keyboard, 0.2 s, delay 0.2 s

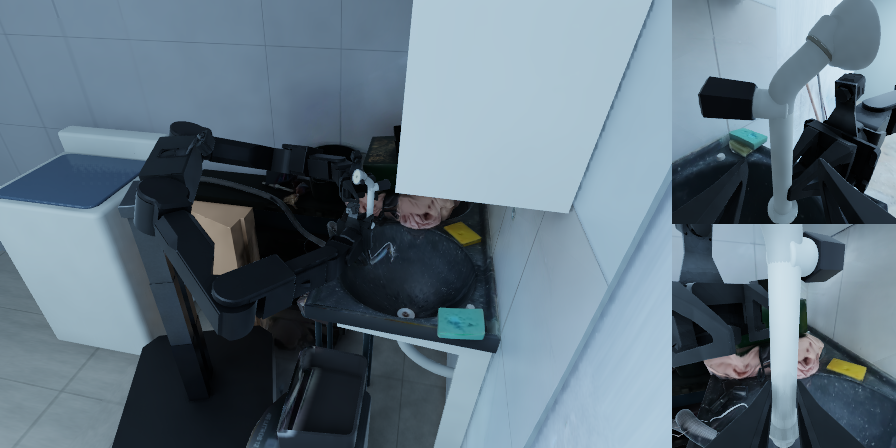R 91 629 953, 49 -9 87, 87 0 -49, 18. L 87 586 985, 33 -2 -95, -95 -1 -33, 54. Camera 826, 0 56 83, 100 0 0

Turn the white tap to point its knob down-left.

R> x18 L> d2 s6 x1
